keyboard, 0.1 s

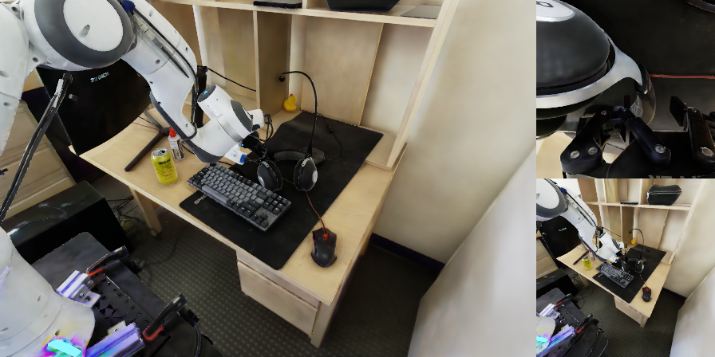R -13 575 803, 47 84 27, -66 13 74, 56. Camera 621, -1 65 76, 100 2 0

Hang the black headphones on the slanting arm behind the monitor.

> d1 f1 x1
